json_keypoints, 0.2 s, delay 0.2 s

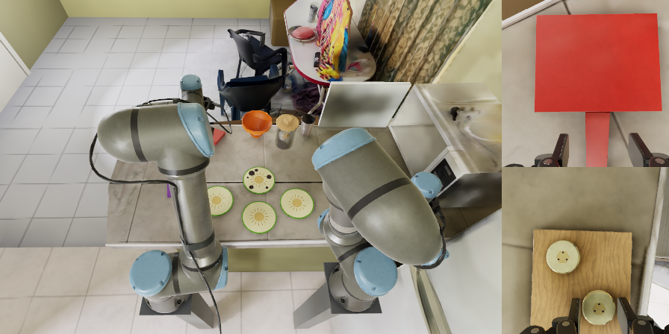R 219 -510 35, 3 -17 -98, -98 -18 0, 37. L 610 250 61, 1 0 -100, -40 -92 0, 56. Camera -191 47 997, 57 -2 -82, -1 -100 1
{"right": {"points": [215.7, -489.1, 153.4, 247.1, -504.5, 35.1, 191.4, -514.9, 35.2]}, "left": {"points": [609.0, 250.6, 180.7, 594.8, 215.6, 60.7, 624.8, 285.1, 60.8]}}

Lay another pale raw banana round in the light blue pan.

{"right": {"points": [215.9, -489.7, 147.9, 247.3, -505.0, 29.6, 191.6, -515.3, 29.8]}, "left": {"points": [608.9, 250.5, 180.8, 594.8, 215.3, 60.7, 625.0, 285.4, 60.9]}}
